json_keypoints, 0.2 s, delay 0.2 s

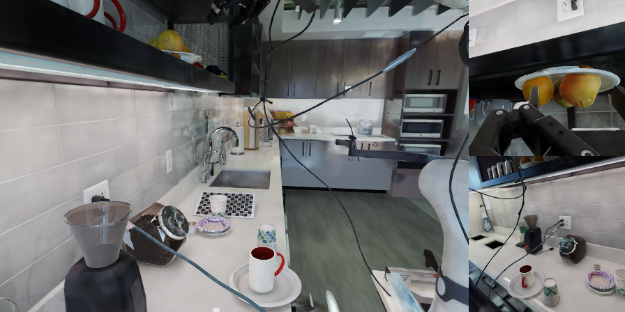R 557 -10 734, 73 -29 -62, 37 93 0, 78. Camera 396 632 575, 20 -96 -20, -98 -20 0
{"arm": {"points": [469.6, 24.8, 808.1, 539.2, -55.6, 734.1, 575.2, 35.3, 733.8]}}

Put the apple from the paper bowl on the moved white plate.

{"done": true}
